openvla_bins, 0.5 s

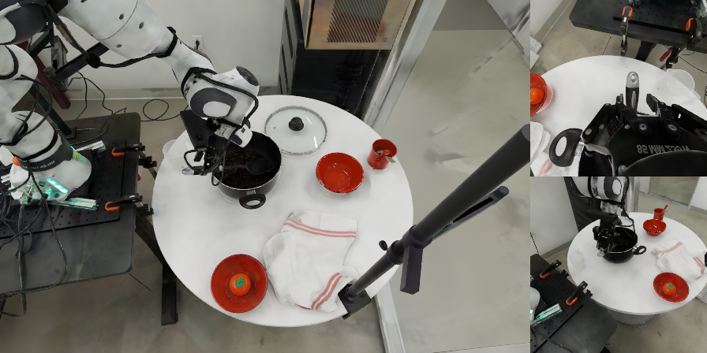R -202 -32 961, -48 64 61, -41 -77 49, 55. Camera 939, 0 -53 -85

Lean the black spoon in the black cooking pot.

152 96 97 128 128 128 159
